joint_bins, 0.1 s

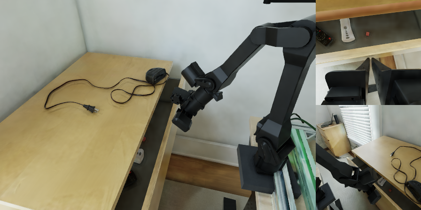R joints -40 95 34 -1 -15 -25, 278 -173 -54, 51 -9 -85, -19 -98 -1, 4. Camera 232 409 472, 16 -77 -62, -98 -20 0

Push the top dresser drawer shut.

132 137 132 141 127 133 11
